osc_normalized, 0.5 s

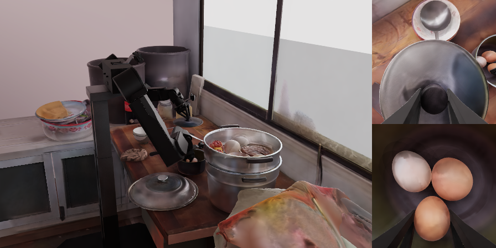R 334 -67 49, 12 17 -98, 0 -99 -17, 44. L 431 153 238, 44 -30 -85, -57 -82 -1, 34. Camera -326 -1710 923, 35 87 -34, 93 -37 0

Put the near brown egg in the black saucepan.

[0.013, 0.002, -0.073, -0.029, 0.035, 0.008, 0.21, 0.000, 0.000, 0.000, 0.000, 0.000, 0.000, 0.40]
